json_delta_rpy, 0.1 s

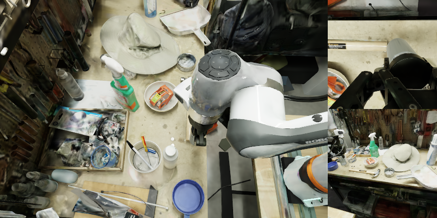R 424 -78 158, -3 -1 -100, -1 100 -1, 49. Camera 508 162 790, 4 -45 -89, -100 -8 -1

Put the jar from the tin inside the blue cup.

{"arm": {"position": {"x": 0.7, "y": 7.7, "z": 0.6}, "grip": 0.09}}
